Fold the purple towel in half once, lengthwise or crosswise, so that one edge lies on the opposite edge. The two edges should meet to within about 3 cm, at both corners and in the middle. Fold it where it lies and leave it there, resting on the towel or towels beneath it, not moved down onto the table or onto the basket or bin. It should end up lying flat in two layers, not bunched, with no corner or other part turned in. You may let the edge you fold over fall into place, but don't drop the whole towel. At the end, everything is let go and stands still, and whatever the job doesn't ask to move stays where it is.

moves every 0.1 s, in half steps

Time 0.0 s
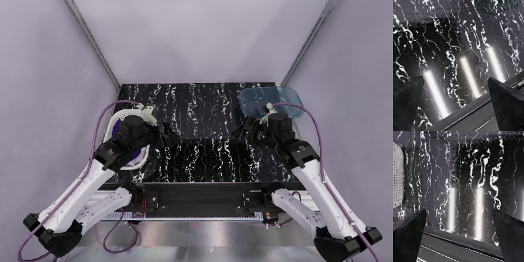C559 R544657341460559571585553504086 L471653339555549568583458463086

L486500499501510512494
L470502496500520526494
L458500493501530536491
L457490491505538540494
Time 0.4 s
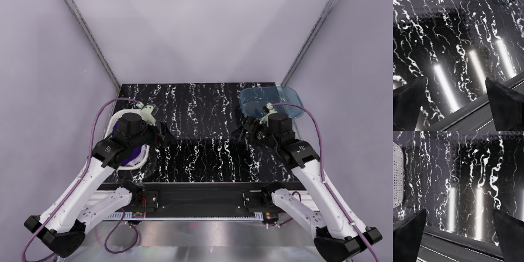C559 R544657341460559571585553504086 L466654339552556564585467460078

L459488485505544540491
L459494481505548542494
L457494479503548542491
L457494479503550542494
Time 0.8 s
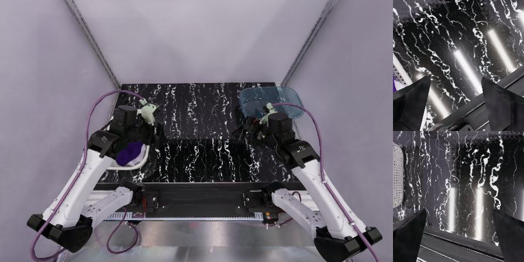C559 R544657341460559571585553504086 L459655339550566557583482447069

L457496479503550544490
L457498479503550544494
L455500481503548542491
L455500481503548542494
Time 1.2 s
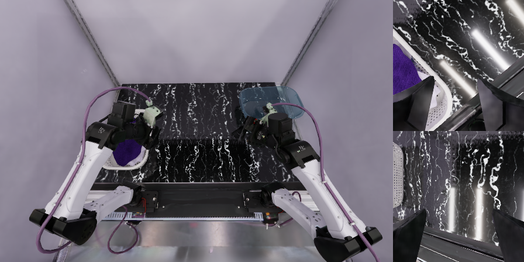C559 R544657341460559571585553504086 L451657337544577546571501430057

L453502482503546542490
L453500484503546544494
L449502488503544544491
L445502490505542546494
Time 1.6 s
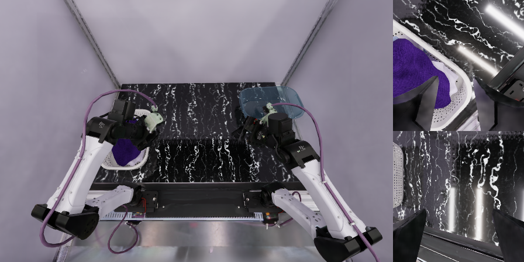C559 R544657341460559571585553504086 L446658336537585538556512418048

L443504490505540546500
L443504490505540546500
L442504492503540546500
L442506492503540546500
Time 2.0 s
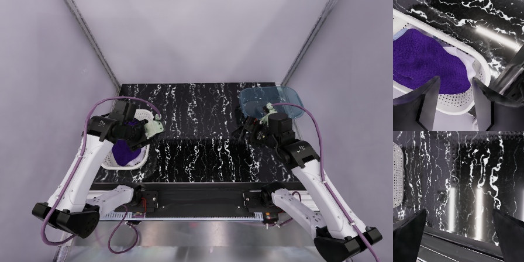C559 R544657341460559571585553504086 L437660335524591534534524409044

L456502493501530536500
L459506491499528534500
L463508489498524530500
L465512487498524530500
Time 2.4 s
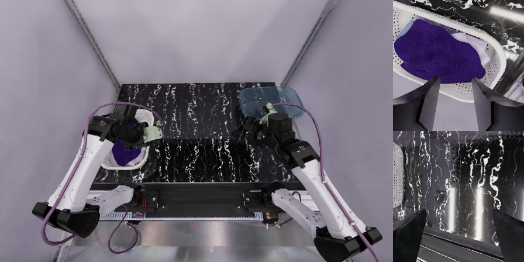C559 R544657341460559571585553504086 L432660336514593533518530406044

L473512486496518524500
L475510486496518522500
L475508486497516520500
L475510484497516520500
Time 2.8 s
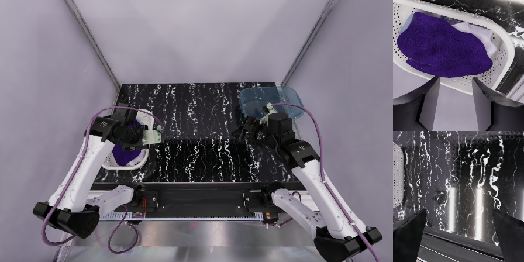C559 R544657341460559571585553504086 L428662336507594532509532406044

L475510484497518520500
L475510484497516520500
L481506487495514516500
L487506487495508510500
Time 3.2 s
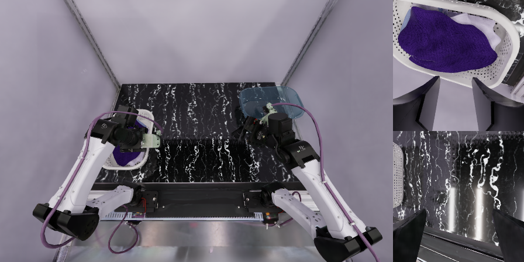C559 R544657341460559571585553504086 L426662336502595532501532405044

L493504487496506506500
L495504486496504504500
L495504486496504504500
L495504486496502504500
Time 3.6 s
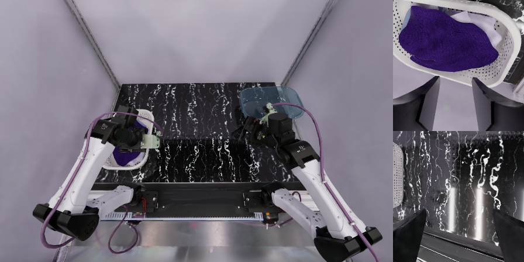C559 R544657341460559571585553504086 L425662335501595532499532405044

L497504488
L499504490
L500502494
hold
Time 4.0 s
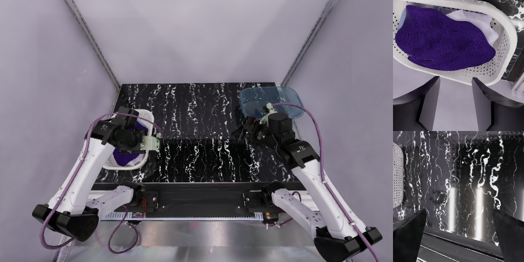C559 R544657341460559571585553504086 L425663334500595531498531405044

hold
hold
hold
L474512496
L449526490498500500500
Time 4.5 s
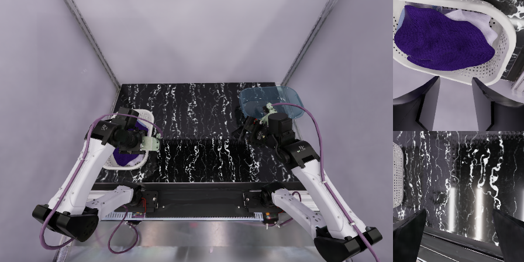C559 R544657341460559571585553504086 L423664333499596530498530405044

L437534487
L438542491498504496491
L450550498500510494491
L465544505500512494494
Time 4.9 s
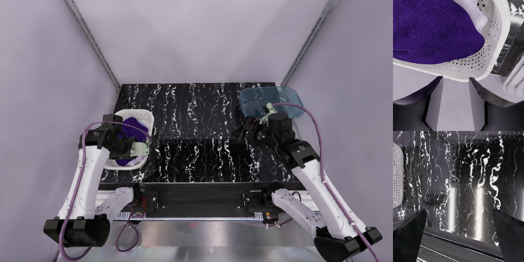C559 R544657341460559571585553504086 L412671328497597525503525403036

L471552510502512494495
L475558516504512494500
L483548515504510494500
L485550517506508496500
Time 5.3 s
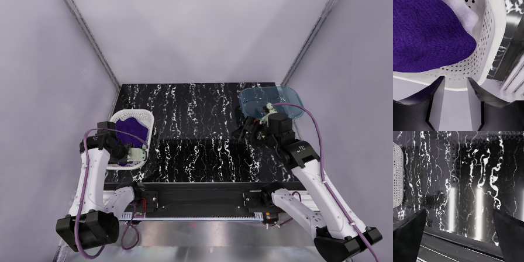C559 R544657341460559571585553504086 L407680326498598522502522402031

L492546523508508497500
L495544520506506496500
L495542518506502496500
L496534522506502496500
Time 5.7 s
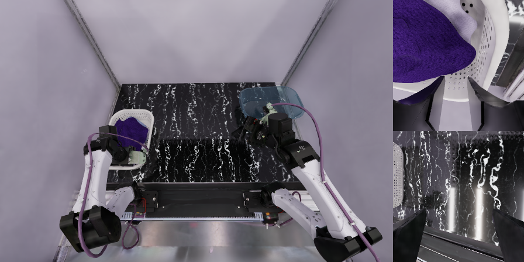C559 R544657341460559571585553504086 L406686326499598522499522402031

L499538518504500496500
L499528516504500496500
L499524516506500496500
L499520516506500496500
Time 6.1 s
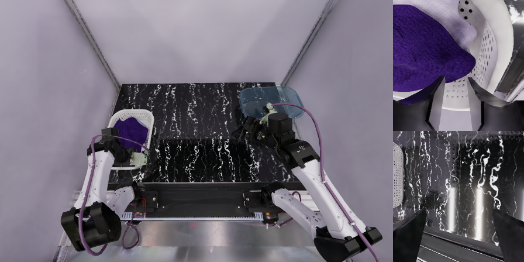C559 R544657341460559571585553504086 L405692327498598522499522402031

L501522514504500494500
L501520512504500494500
L501516512504500494500
L501518512504500494500
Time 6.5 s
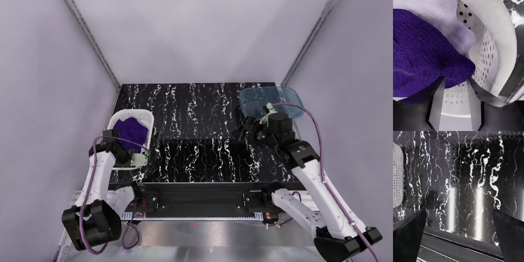C559 R544657341460559571585553504086 L405694327499598522499522402031

L503518512504500496500
L503514510504500494500
L503510508502500494469
L503506508502500494469
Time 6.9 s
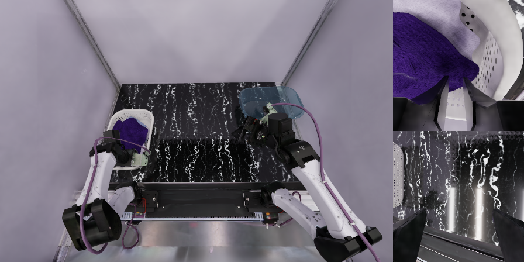C559 R544657341460559571585553504086 L405696328498597524498524403015

L504508504500500494480
L506508498498500494492
L506508498498500494492
L506508498498500494492
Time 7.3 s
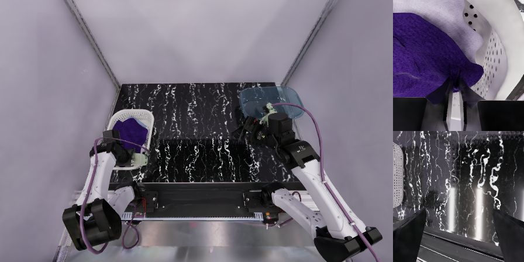C559 R544657341460559571585553504086 L405696329499597524499524403009

L504506498
L504504500
L504504500
L504504500
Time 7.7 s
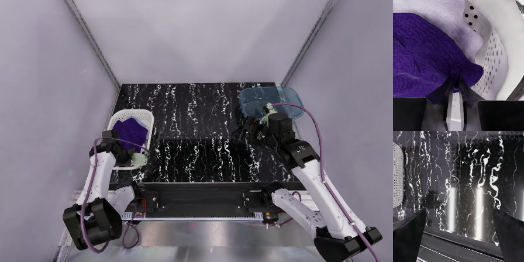C559 R544657341460559571585553504086 L405696329500597525499525403009

L504502500
L504502500
L504502500
L504502500
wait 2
L502480504
L501458510
L502430528
L499406546
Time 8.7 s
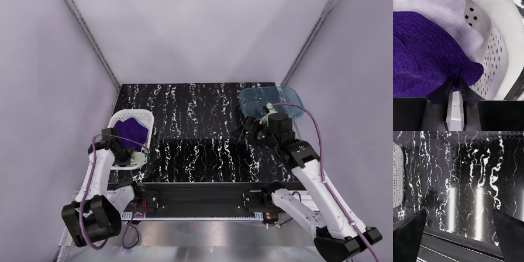C559 R544657341460559571585553504086 L406694329502597522499522402009

L495386568502498504492
L492378578498496506492
L494374586491496507492
L491376590487496507492
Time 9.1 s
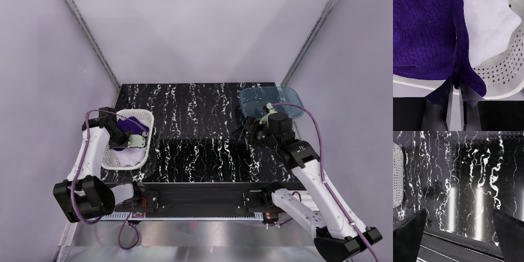C559 R544657341460559571585553504086 L407678344505598519498520402009

L490398581483494509492
L487418571483494511492
L488434559483494511492
L485452561485496513492
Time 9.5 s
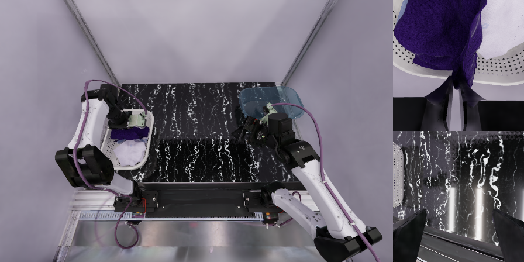C559 R544657341460559571585553504086 L407668359506599512498512401009

L485464569489496513492
L485476571491496513492
L485492573493496514492
L485502573493496514492
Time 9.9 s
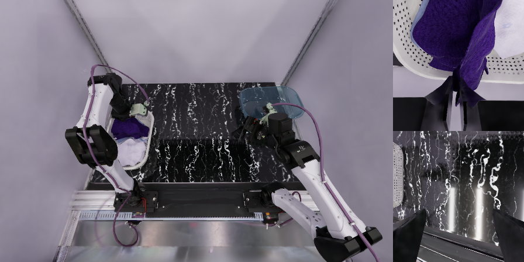C559 R544657341460559571585553504086 L407669372506600505499505400009

L485506567495496514492
L485514567495498514492
L487522567495498512492
L488524555493498512492
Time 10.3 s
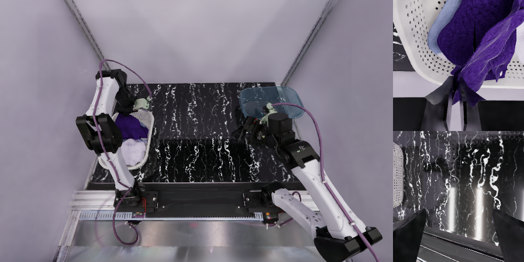C559 R544657341460559571585553504086 L407676383505600501499501400009

L488528547491498511492
L489518535495498512492
L488508531497498512492
L488504529501500512492
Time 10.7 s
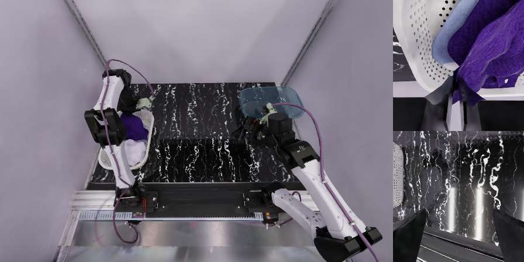C559 R544657341460559571585553504086 L407682387504600494500494400009

L488510529501500510492
L490514529501500510492
L490518531501500508492
L489520533501500508492
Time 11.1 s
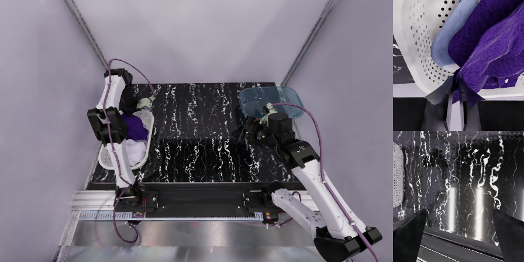C559 R544657341460559571585553504086 L406683388504600491500491400009

L492520531501502508492
L492522531503502508492
L492524531505502508492
L491526533508502507492
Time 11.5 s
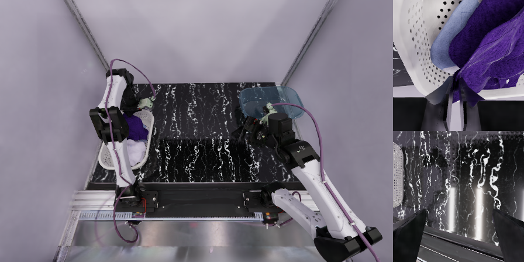C559 R544657341460559571585553504086 L406685388503599488500488401009

L492522531510502507492
L492522531510502507492
L492520531510502507492
L492516531510502507492
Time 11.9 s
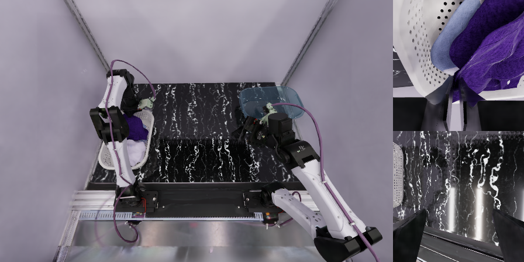C559 R544657341460559571585553504086 L406686388503599488500488401009

L492516531510502507492
L492514531510502507492
L494514530510502505492
L494512528508500505492
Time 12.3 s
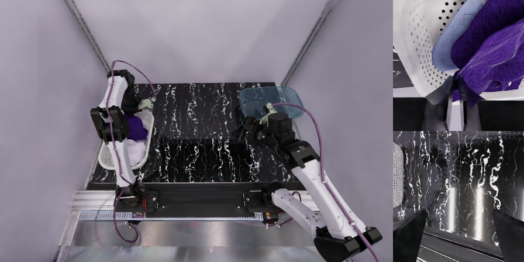C559 R544657341460559571585553504086 L406687389502599488500488401009

L494508526510500505492
L494506526508500505492
L494504526510502503492
L494504524510502503492
L494502524510502503492
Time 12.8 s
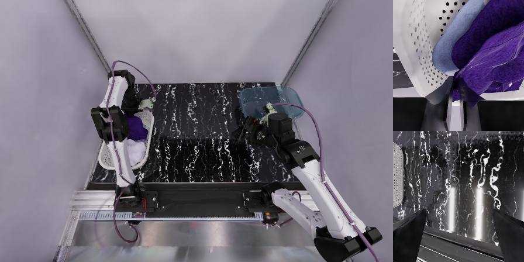C559 R544657341460559571585553504086 L406687389501599488500488401009

L494502524510502503492
L494502522508502503492
L494502522508502503492
L495502520508502503492
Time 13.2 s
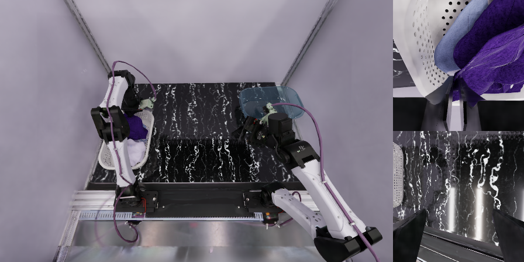C559 R544657341460559571585553504086 L406688390501599489500489401009

L497500516506502502492
L497498514
L497498512
L497498508
